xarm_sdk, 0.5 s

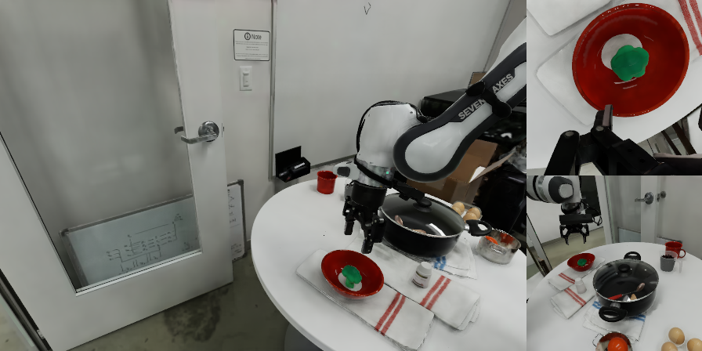R 604 229 157, -8 16 -98, -90 42 14, 78. Camera 345 714 602, 71 -53 -46, -59 -81 1
arm.set_servo_cartesian([603.6, 229.3, 156.8, 171.8, 6.2, -116.1])
arm.set_gripper_position(783)

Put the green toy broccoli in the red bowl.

arm.set_servo_cartesian([605.3, 229.6, 154.7, 172.0, 6.3, -116.0])
arm.set_gripper_position(787)
